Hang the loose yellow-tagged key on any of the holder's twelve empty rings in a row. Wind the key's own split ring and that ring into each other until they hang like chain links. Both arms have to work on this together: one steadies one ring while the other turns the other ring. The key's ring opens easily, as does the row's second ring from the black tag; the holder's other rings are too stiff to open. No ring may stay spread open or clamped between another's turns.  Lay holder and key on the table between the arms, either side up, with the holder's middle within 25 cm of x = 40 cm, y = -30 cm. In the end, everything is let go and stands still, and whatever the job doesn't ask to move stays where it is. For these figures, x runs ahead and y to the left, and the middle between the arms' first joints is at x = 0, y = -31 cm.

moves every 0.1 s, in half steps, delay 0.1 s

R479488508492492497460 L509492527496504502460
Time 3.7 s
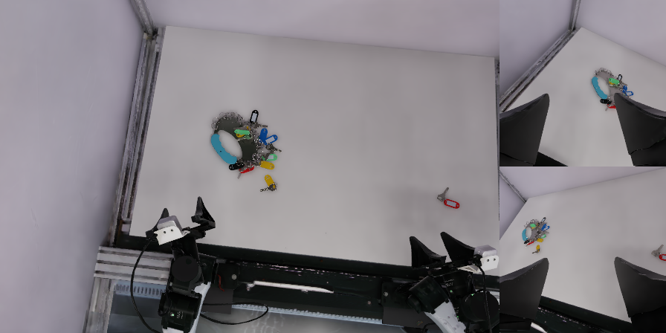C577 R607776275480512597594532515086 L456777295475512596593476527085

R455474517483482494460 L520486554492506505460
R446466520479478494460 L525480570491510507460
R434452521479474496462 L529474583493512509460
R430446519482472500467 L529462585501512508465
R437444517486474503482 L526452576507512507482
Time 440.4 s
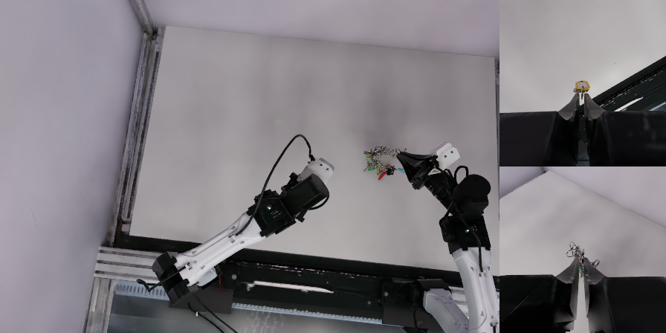C577 R591770325443520580582501557001 L529785297534585540580497440003

R454492481 L491540509497490514497
R443496474504496504500 L493538509497492512497
R443504474502496504500 L495536511497492512497
R456508478 L497532510499494510497
R443510476502496504500 L501524510499496508497
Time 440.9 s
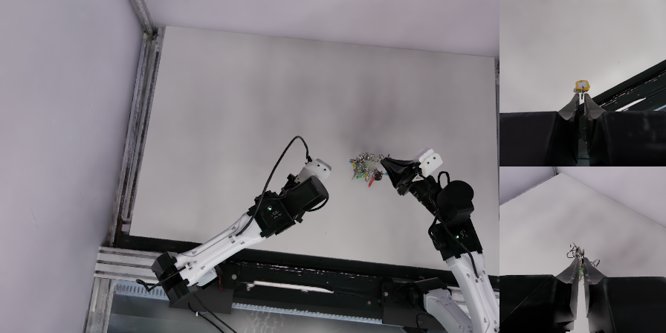C577 R579769320438519576578501563001 L528787297530586541582499442003

R443510478504498504500 L503516506
R456506482504500504500 L505504506
R446506480507498505500 L504498504
R444504484509498507500 L504496502
R459504490509502507500 L504496502
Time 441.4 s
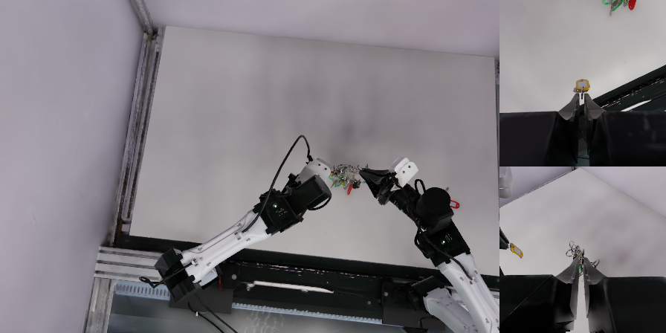C577 R566772314433520571573501568001 L528790298526588541583502444003

R450508487507498507500 L504496502
R449512491507498507500 L502496502
R438520488507496507500
R432526483507492507500
R440528484507494507500
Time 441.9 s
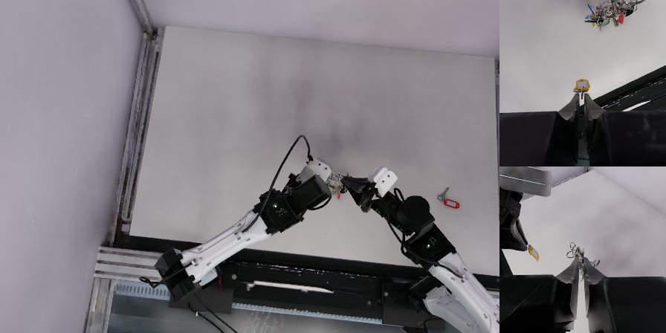C577 R555775309427519566567500574001 L528790298526587541583502444003

R447524489507496509500
R453524491507496509500
R457528492507496509500
R463528492507496509500
R467528491505496510500
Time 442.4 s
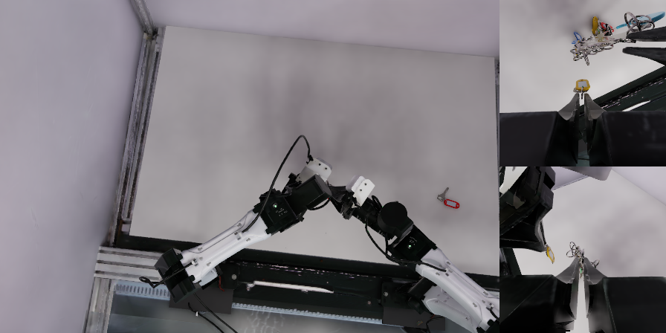C577 R543782305422518560561500580001 L528790298526587541583502444003

R477516496505498510500
R484516498505498510500
R486516497505498508500
R487516495505498508500
R487518495505498506500
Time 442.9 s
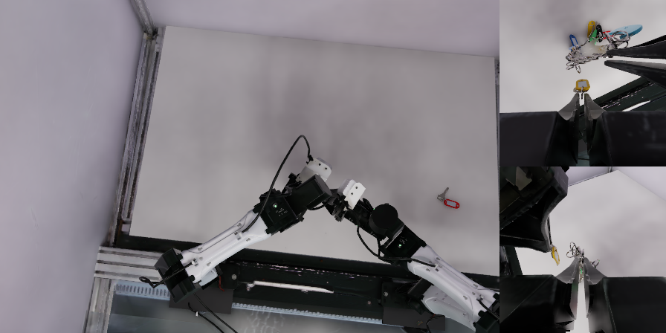C577 R539786305420516557558499581001 L528790298526587541583502444003

R491518495505498506500
R493520495503498506500
R495520494
R495520492502496504500
R493522491502496504500
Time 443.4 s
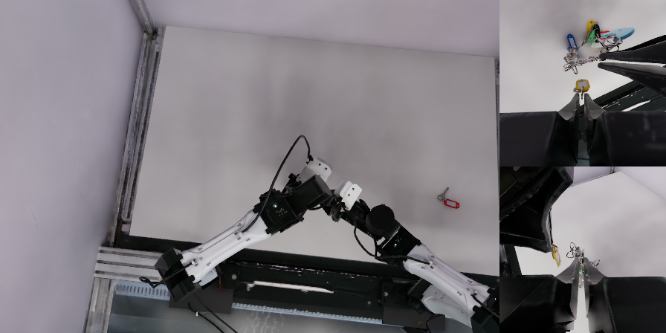C577 R538788305419514557557499582001 L528790298526587541583501444003

R493522491502494504500
R495522490
R497518492
R499514492
R501514492
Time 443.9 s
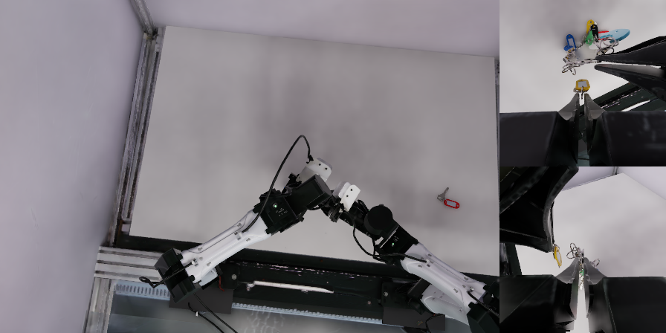C577 R537789304418513555556499583001 L528790298527587541582501444003

R501514492
R501514492
R501512494
R502510496
R500508496
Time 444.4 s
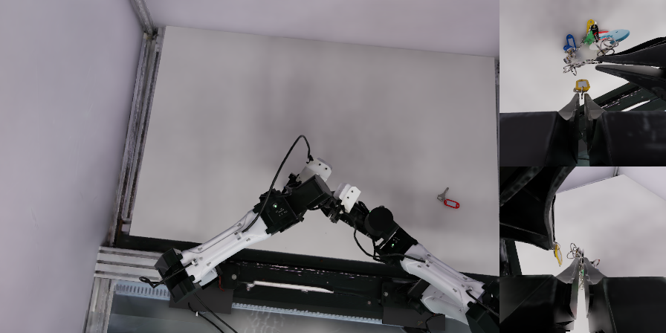C577 R537790304417512555555499583001 L528790298527587541582501443003

R500504498
R500504498
R500504500
R500504500
R500504500
R500504500
R500504500
R500504500
R500504500
R500504500
hold
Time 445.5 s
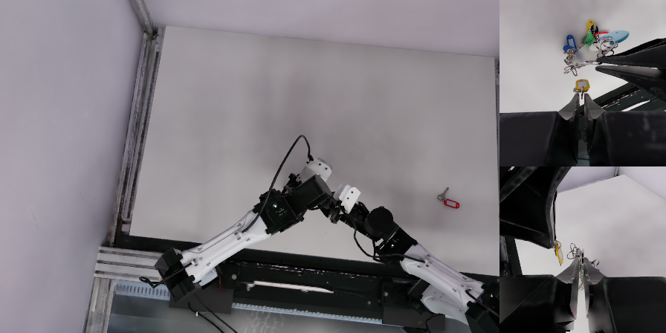C577 R537790303417512555555499583001 L528790298527587541582501443003

hold
hold
L482500504
L467500507
L447500512
L431508515
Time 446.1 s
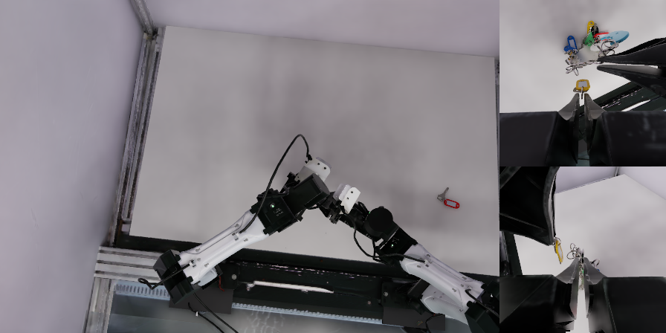C577 R537790303417512555555499583001 L526787299529586542583500443003

L421524516496500504497
L421534516493502507497
L423542518493502509497
L426544520493504507497
L430550519493506507497
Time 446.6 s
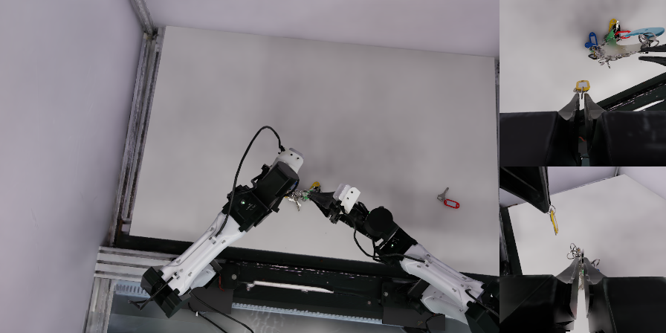C577 R537790303417512555555499583001 L512788304527586544585501447003

L432552521494506505497
L440558522496508502497
L446564524496508500497
L452568525496508500497
L459572526496508500497
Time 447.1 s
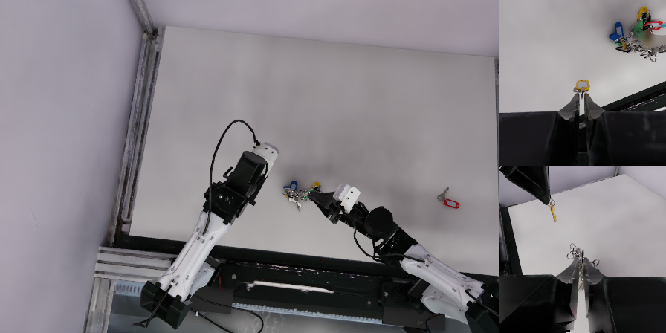C577 R537790303417512555555499583001 L496796309524587543586502448003

L467576528496508498497
L473580527496508498497
L479582528498506498497
L485588528496506498497
L491592527496504498497
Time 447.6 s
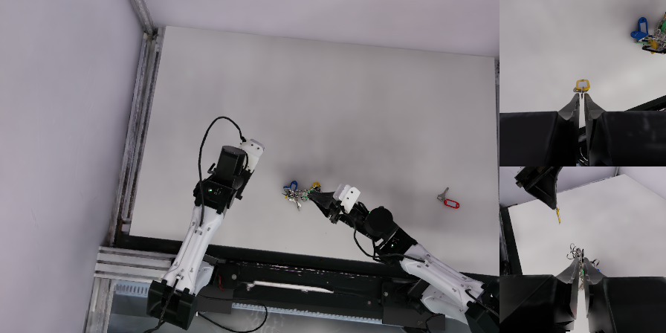C577 R537790303417512555555499583001 L489806314524587542585502448003

L493592527496504498497
L499588528
L501584528
L507580527498500496497
L508580523
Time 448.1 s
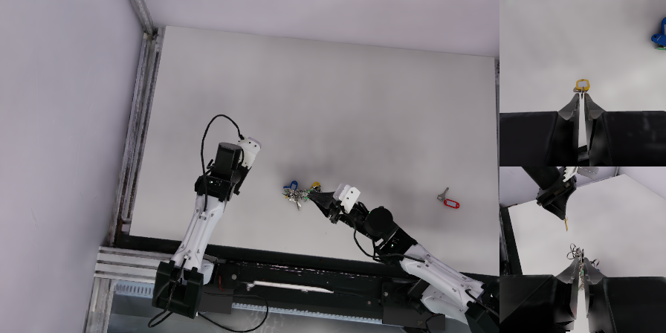C577 R537790303417512555555499583001 L488820320524588541585502447003

L510574523
L510570521496498498497
L509554513
L509550509494498499497
L508550501492498499497
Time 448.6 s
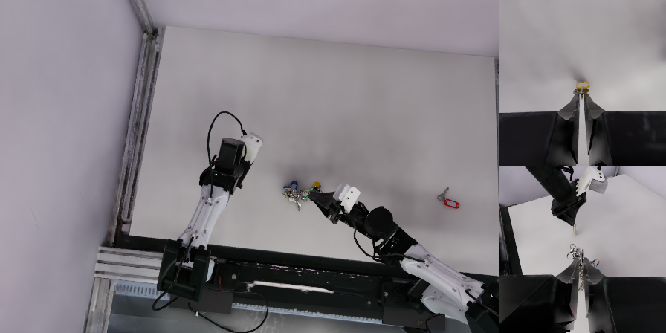C577 R537790303417512555555499583001 L489827326524587543585503447003

L506550497490498499497
R500494502 L506548495490498499497
R500494502 L505548489488498501497
R500494502 L508540495490496499497
R500494500 L508536495492496499497
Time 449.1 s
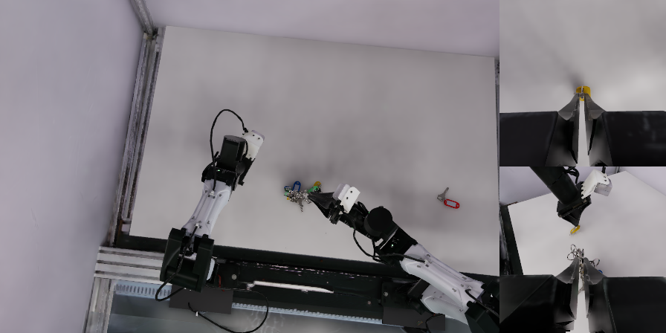C577 R537791303417513555555500583001 L491831328524587542585502447003

R500494500 L508532497492496499497
R500494500 L508530501494496499497
R500496500 L508528501494496499497
R500494500 L508522501494496499497
R500494500 L506518499496496498497
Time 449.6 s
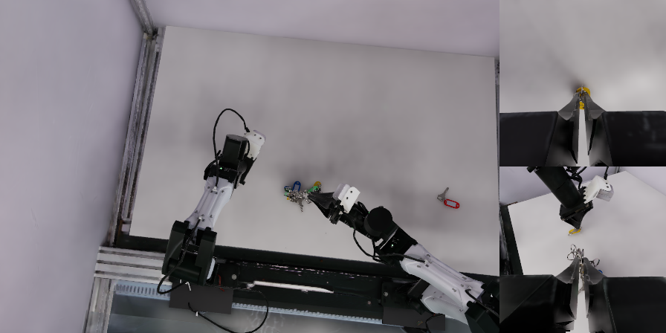C577 R537791303417513555555500583001 L491834329524588540584502447003

R500496502 L506514499496496498497
R500496502 L504512500
R500496502 L504512500496496498497
R498496500 L504510500
R498496500 L504506500
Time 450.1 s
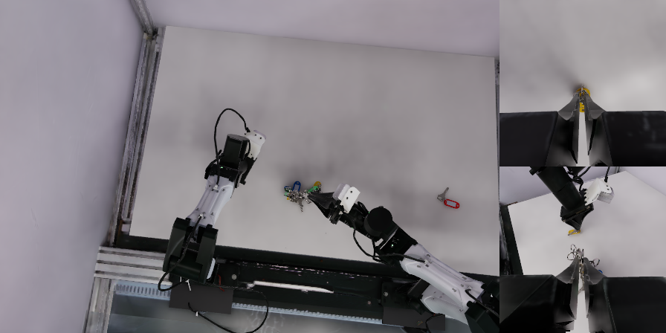C577 R537791303417513555555500583001 L492836329524589540585501447003

R500494500
R500496502
R500496502
R500496500
R498496500
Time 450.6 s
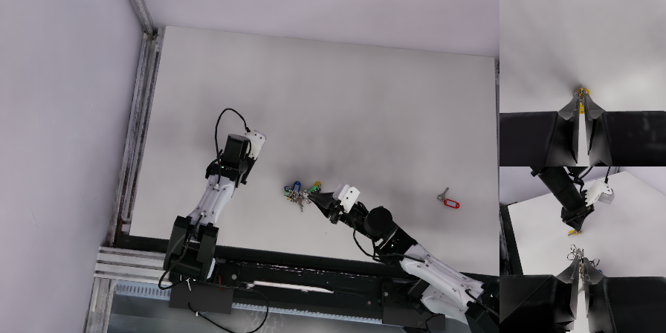C577 R537791303417513555555500583001 L492836329524589539585500448003

R498496500
R500496500
R500496500
R500496500
R500496500
R500496500
hold
R500496502
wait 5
L498502498
hold
L498502498
L500504498
L500504498500500500514
L500504498500500500505
L498504498
L498504498
L498504496
L500504496
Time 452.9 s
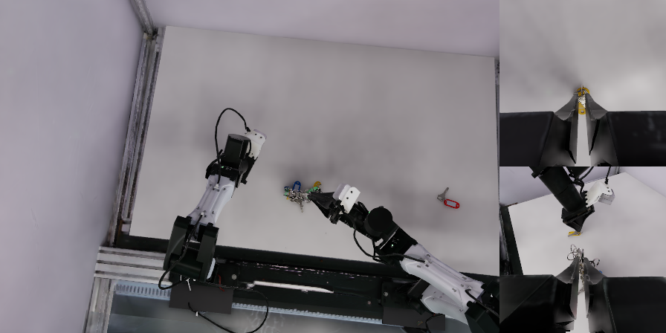C577 R537791303417513555555500583001 L492836329524588540585500448006

L500504496
L500504496
L500504496
L500504496
L500504496
L498504496
L498504496
L500504496
L500502496
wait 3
L500502500
hold
L502502502
L502502504
L502504504
L503502506
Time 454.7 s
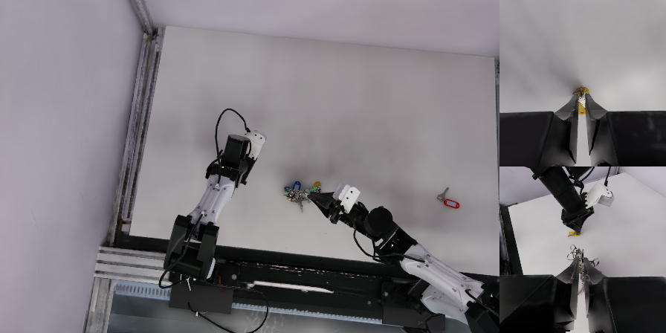C577 R537791303417513555555500583001 L492837329524589539585500448006

L503500506
L503498506
L503496506
L501496506
L500498504
L501498506
L502496504
L500498504
